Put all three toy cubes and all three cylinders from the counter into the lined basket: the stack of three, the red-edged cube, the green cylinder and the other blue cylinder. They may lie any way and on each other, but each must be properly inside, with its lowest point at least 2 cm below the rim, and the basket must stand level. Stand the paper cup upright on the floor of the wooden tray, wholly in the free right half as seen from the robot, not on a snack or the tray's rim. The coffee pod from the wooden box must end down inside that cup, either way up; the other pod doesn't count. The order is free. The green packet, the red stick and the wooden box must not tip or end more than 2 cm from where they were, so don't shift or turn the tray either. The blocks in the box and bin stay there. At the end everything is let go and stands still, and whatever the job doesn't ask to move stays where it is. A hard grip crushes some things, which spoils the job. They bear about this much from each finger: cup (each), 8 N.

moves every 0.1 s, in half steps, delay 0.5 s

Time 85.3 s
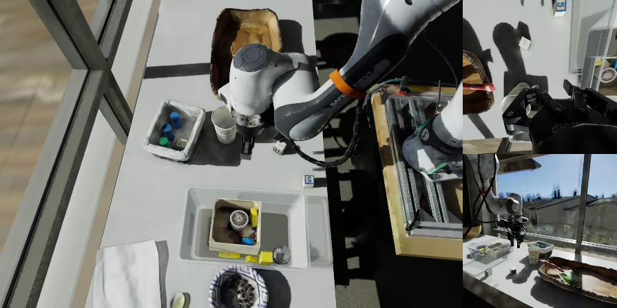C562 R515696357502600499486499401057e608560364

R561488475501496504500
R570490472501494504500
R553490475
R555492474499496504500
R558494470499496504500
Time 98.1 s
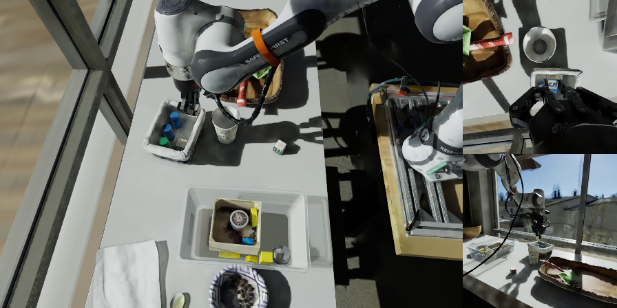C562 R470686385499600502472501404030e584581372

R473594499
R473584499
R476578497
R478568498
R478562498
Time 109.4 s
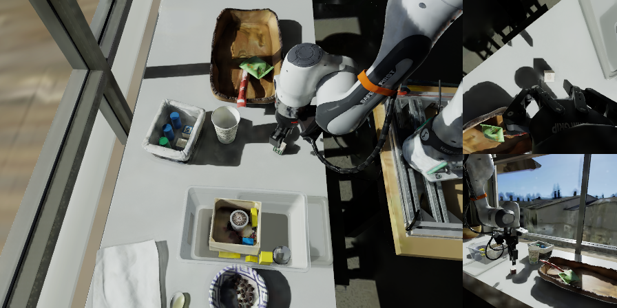C562 R538709372500600499440500420057e614557366

R500544500
R499540502501494498500
R496532501501494498500
R494526500500494500500
R489524501500494500500
R489522501500494500500
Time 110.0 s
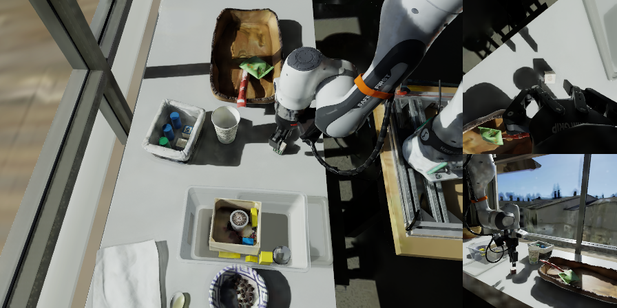C562 R539715372500600500440500420057e610558367

R489522501500494500500
R489522501500494500500
R489518501500494500500
R489512501
R489506501
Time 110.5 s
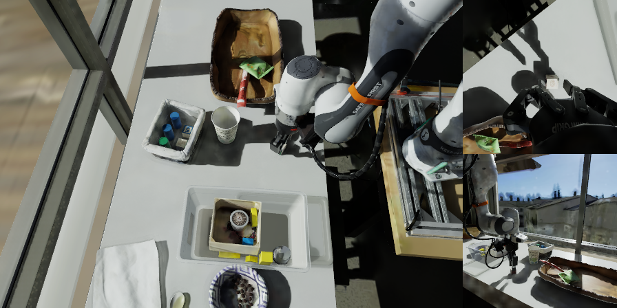C562 R540719372500600500441500419057e606561367

R490502499
R492502500500496500460
R494502500500496500460
R496502499501498498460
R498502499501498498460
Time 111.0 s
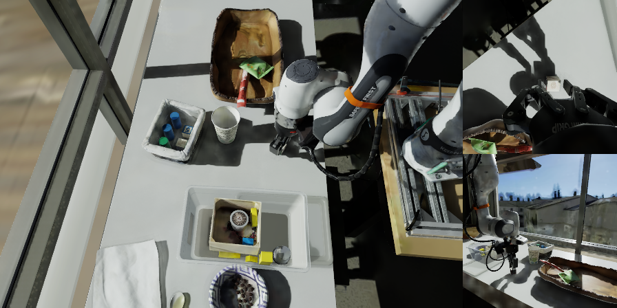C562 R539721373500600500441500419057e604562367

R500500500501498498464
R502500499501498498469
R504500499501500498469
R504500499501500498469
R504500499
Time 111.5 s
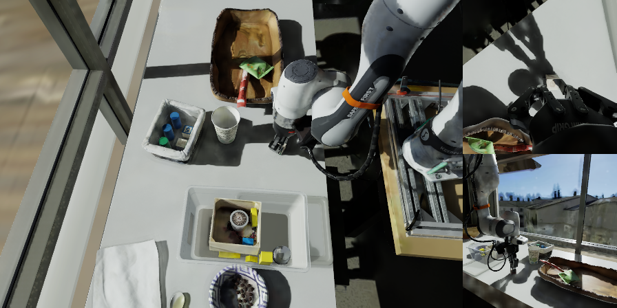C562 R538721373500600500443500418031e603563367

R504500499
R504500499
R504500499
hold
hold
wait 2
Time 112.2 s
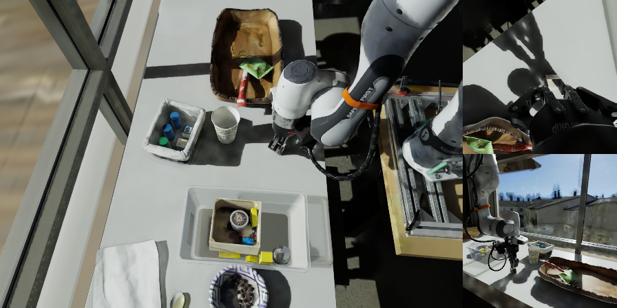C562 R538721373500600500444500417031e603563367

hold
hold
hold
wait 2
R502472501
R502444501
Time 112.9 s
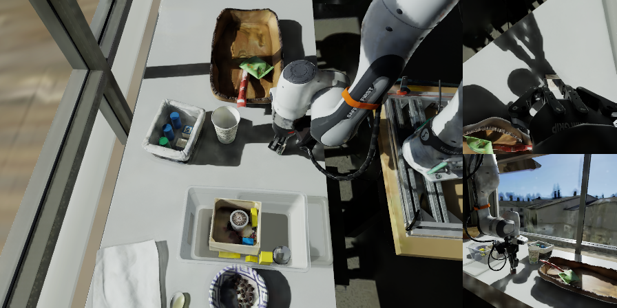C562 R538721372500600500443500418031e603563367

R493400502
R478360504
R449340511498496506490
R425338515498494506490
R410372519498488506490
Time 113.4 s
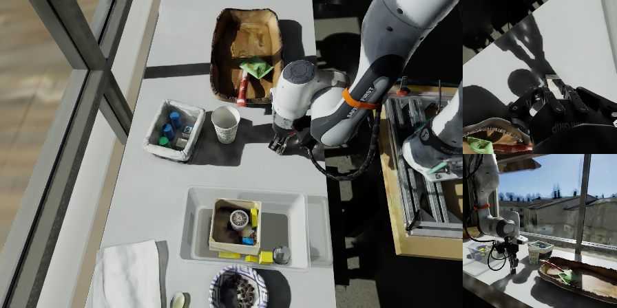C562 R539721372502600500443501418031e606561367

R403410521499484504490
R399442522499482504490
R420470517499484502490
R414484520499484502490
R405490521499482502490
